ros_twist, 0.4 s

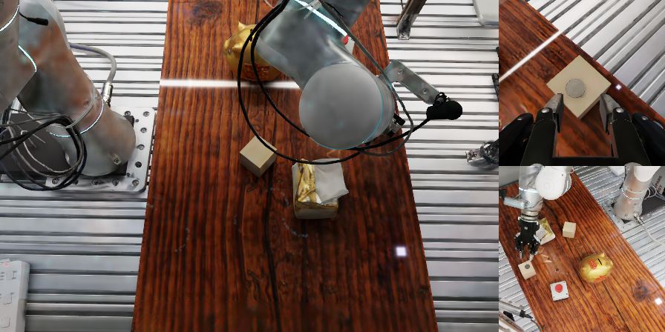R 633 56 99, 43 46 -78, 71 -70 -1, 33. Camera 354 -372 803, -1 38 -92, 100 2 0

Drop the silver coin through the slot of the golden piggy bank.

twist: {linear: {x: 0.081, y: 0.045, z: -0.002}, angular: {x: -0.50, y: 0.48, z: -0.01}}
gripper: {position: 0.033}
